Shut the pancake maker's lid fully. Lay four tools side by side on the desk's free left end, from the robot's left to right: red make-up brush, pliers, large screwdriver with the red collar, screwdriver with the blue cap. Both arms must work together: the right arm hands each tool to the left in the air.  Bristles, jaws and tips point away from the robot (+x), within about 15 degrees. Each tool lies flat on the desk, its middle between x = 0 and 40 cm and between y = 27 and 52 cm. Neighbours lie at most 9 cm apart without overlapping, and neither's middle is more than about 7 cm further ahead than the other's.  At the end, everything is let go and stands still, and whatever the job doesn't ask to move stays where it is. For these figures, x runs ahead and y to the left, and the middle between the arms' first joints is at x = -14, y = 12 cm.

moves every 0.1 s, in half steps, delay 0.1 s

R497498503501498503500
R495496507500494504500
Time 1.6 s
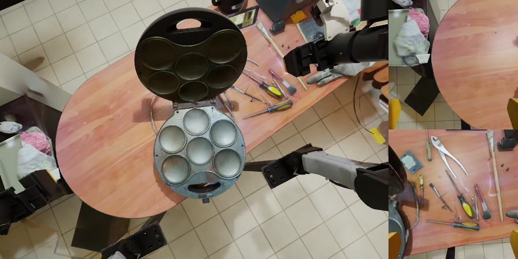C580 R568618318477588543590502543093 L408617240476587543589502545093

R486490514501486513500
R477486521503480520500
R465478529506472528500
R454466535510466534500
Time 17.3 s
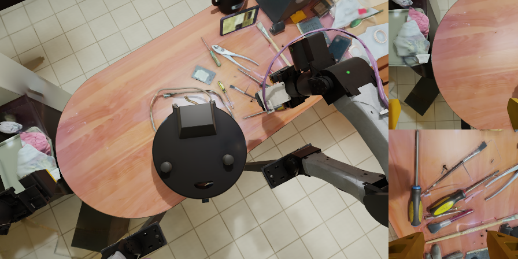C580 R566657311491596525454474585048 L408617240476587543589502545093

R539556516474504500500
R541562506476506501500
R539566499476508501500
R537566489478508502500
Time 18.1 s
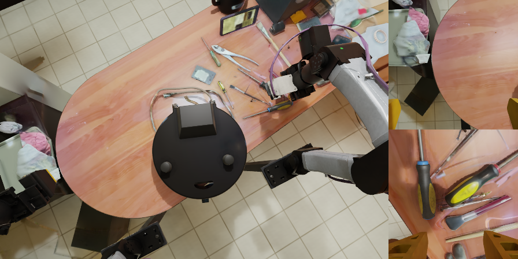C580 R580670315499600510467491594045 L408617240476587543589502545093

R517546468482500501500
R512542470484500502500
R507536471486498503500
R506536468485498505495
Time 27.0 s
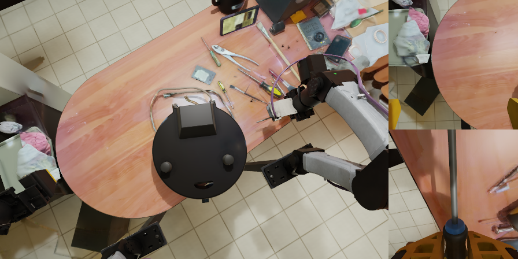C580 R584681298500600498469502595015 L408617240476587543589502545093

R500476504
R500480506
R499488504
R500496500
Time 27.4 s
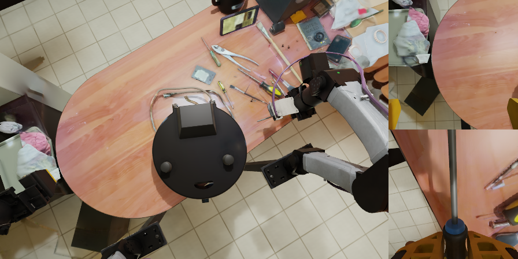C580 R584679299500600499469501595015 L408617240476587543589502545093

hold
hold
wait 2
R497490503501504503490 L506500502503500499500
R495484502502506505490 L509502504505500498500
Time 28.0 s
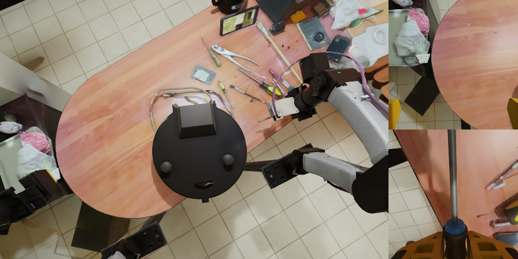C580 R584678298500600499470501595015 L408617240476587543589502545093

R486464503506514513490 L520506510511502494500
R478452500507522520490 L529506514517502490500
R464436499508530529490 L544500524527506485500
R454430497505534536490 L556496533535508482500
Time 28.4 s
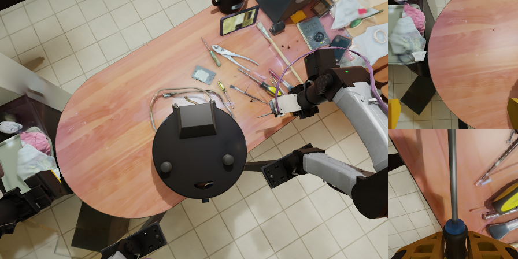C580 R581669300492599506480492598015 L412621240481586547590496544093

R439430495500536543490 L564498540540508480500
R431434494497538546490 L566498544544510477500
R423438493493536549490 L568496546543510474495
R419438493492534553490 L564492549543512472495
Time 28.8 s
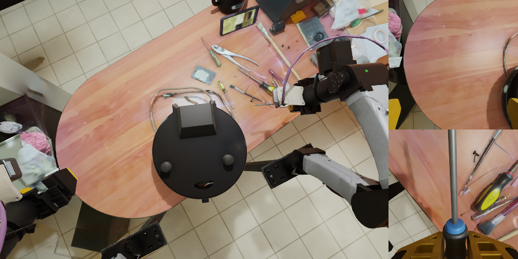C580 R573659300475596511500489599015 L422624244493580560590479538090

R412438495489532554490 L566490550544514470500
R406440497488530556490 L567490548542514470500
R404440498486528557490 L569486547540516469500
R403442500483526558490 L569482547540518469500
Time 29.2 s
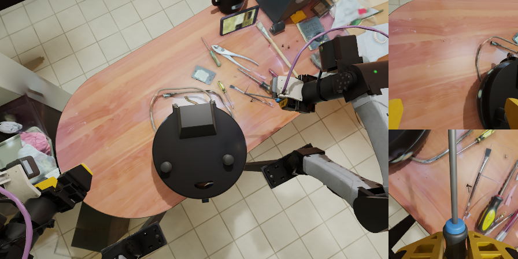C580 R562651299456589511516496599015 L431627249508570571588461528089

R402440504481522559490 L568482546539520468500
R398438507480520561490 L568484545537522467500
R396436512480516561490 L571482543537524467495
R393436513480514561490 L572482542537524467495
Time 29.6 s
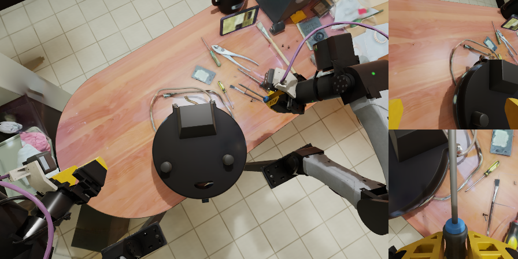C580 R549644297437578506525514596015 L441630254525558577582445515085

R393436515478512560490 L571478539535526467500
R391438514474508561490 L571474539535526467500
R390442512470506559490 L569472538532528468500
R390448510466502558490 L571474537530530467500
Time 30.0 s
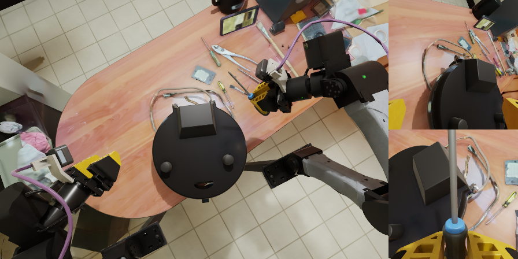C580 R537637296423564501526530592015 L449631259539547579574433502084

R389456507463498554490 L570474535530530467500
R391462504460494551490 L570478535528532468500
R420474507473494541490 L550478526520524476500
R421472503474492539490 L548476526520524478495
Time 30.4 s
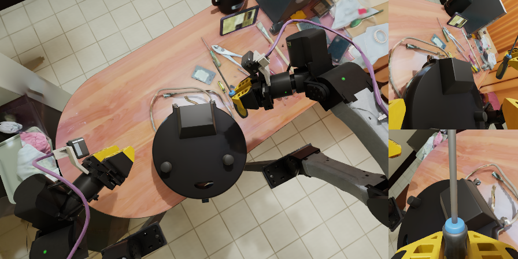C580 R522632295411545491519552583015 L459632264556532576562423487083

R415470498471488540490 L552476525520528476495
R428476497478486532490 L546484519516524481500
R424478496475484531490 L549488517514526480500
R421476492474484533490 L553482519517528479500
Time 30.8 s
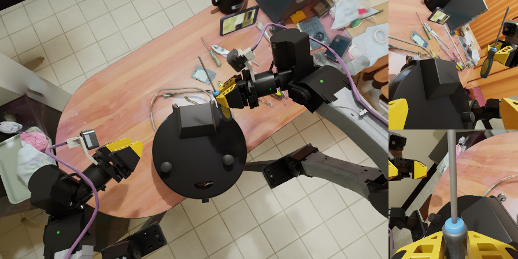C580 R514629294408535484511564576015 L464632267565524572554419479080

R408480483469478535490 L562486523516534476500
R404482477465476533490 L565490522514536475500
R409480479468476530490 L559484519515534478500
R422478480475476529490 L553478513516530481500
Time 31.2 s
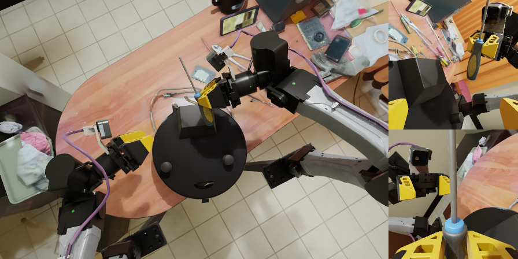C580 R499629291407521471498579561015 L473634271577514562540414470080

R437478479481478527490 L544478509517526485500
R452482481487482523490 L535480503513522488495
R462486481492484520490 L528484500511520489495
R469492481495484517490 L524486499509516493500
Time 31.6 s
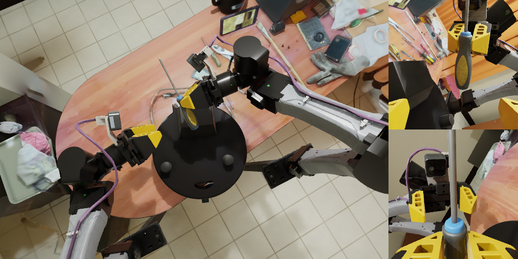C580 R491627288408510462489586550015 L478632274583506555531413463075

R474496483498486516490 L522488498509514495500
R477500487499488514490 L520490497507512494500
R483498489501490513490 L516492498506510496500
R486498488503490514490 L515494500506510496500
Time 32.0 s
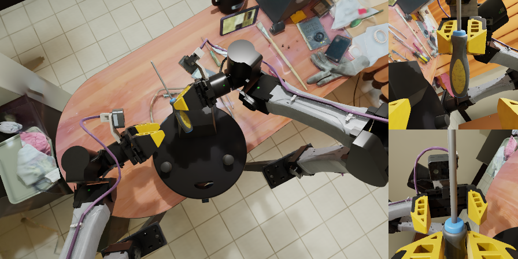C580 R487627287409506458485589544015 L480632274585503552528413460075

R484500487503490514490 L515494500503510497500
R482502486503490514490 L517496500503512497500
R485502490504492512490 L513494499503510497500
R492500493506494511490 L511490500505508498500
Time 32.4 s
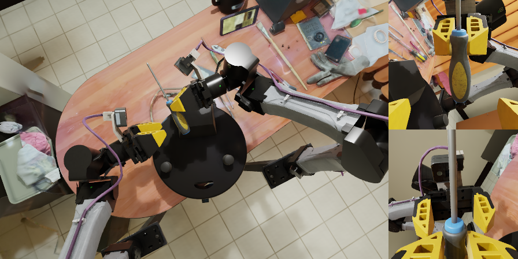C580 R485627286410504456484590541015 L481633274587502550526412460075

R495498496508494512490 L509488499507506499500
R495498496508494512490 L509488499506506500500
R495498496508494512490 L509490499504506500500
R495500496508496512490 L506492500
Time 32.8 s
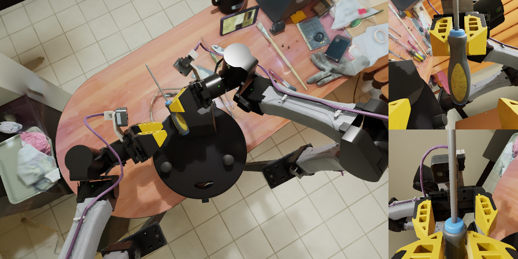C580 R485627286411503455482590540015 L482632274588502548524412459075

R497500497509496510490 L504492501
R500496496509498510490 L501492503
R501496496508498507490 L499494502
R501498498507500505490
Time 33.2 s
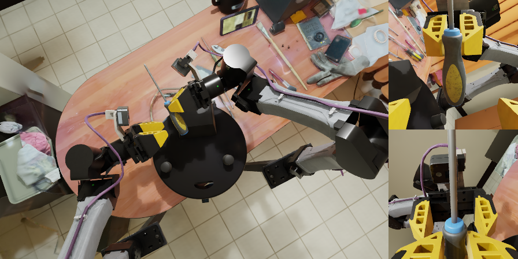C580 R485626285411501454479588542015 L482631274588501547524413457075

hold
R501506498
R500506500
R500504500
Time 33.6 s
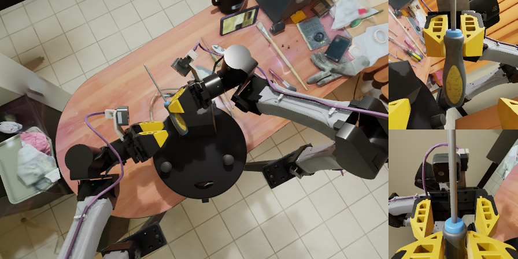C580 R485627285412501453478587543015 L482631274588501547524413457075

hold
hold
L507502503
L515504506502498501500
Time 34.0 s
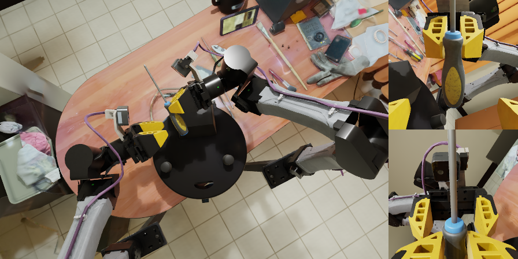C580 R485627285412501453477587544015 L482631274588501547524413457075

L528504511
L535504516
L527502519504494501500
L521498523506492502500
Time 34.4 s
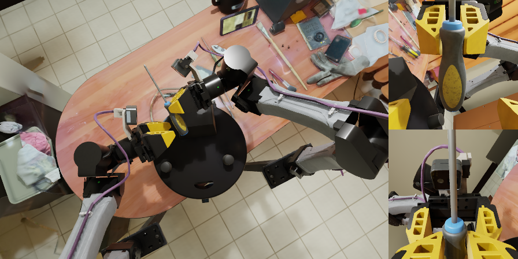C580 R485627285412501453477587544015 L489632275590501544522413457075

L514496523506490502500
L514496523506490502500
L513498520506492502500
L510500519506492502500
